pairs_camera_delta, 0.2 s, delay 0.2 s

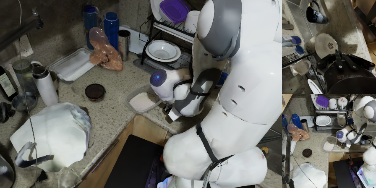R 193 72 1006, 38 38 84, -78 62 8, 6. Camera 855, 9 -65 -76

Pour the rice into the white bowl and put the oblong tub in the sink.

position x=+0 y=+2 z=-2 rotation rx=-0.1 ry=+0.3 rz=+0.4 grip=+31
